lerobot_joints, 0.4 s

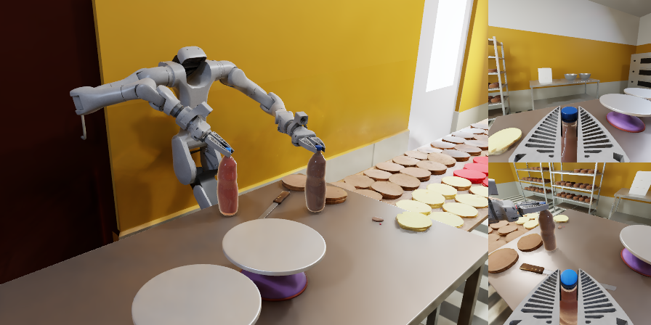R joints -136 -75 60 -149 102 -48 -17, 433 -151 268, 66 45 -60, 57 -82 0, 29. L joints 82 59 22 -124 -55 7 16, 650 134 269, 91 -40 -8, -40 -92 0, 28. Camera 1669 -1187 812, -70 63 -34, 67 74 0
{"right_j1.pos": -135.8, "right_j2.pos": -74.8, "right_j3.pos": 60.2, "right_j4.pos": -148.9, "right_j5.pos": 101.9, "right_j6.pos": -47.7, "right_j7.pos": -17.3, "right_grip.pos": 24, "left_j1.pos": 82.5, "left_j2.pos": 58.9, "left_j3.pos": 21.5, "left_j4.pos": -123.8, "left_j5.pos": -55.1, "left_j6.pos": 7.3, "left_j7.pos": 16.0, "left_grip.pos": 23}

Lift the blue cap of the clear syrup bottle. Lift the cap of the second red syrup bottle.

{"right_j1.pos": -134.8, "right_j2.pos": -75.9, "right_j3.pos": 63.7, "right_j4.pos": -148.2, "right_j5.pos": 107.4, "right_j6.pos": -50.0, "right_j7.pos": -18.8, "right_grip.pos": 0, "left_j1.pos": 81.9, "left_j2.pos": 60.0, "left_j3.pos": 19.7, "left_j4.pos": -125.9, "left_j5.pos": -57.6, "left_j6.pos": 9.6, "left_j7.pos": 17.0, "left_grip.pos": 0}
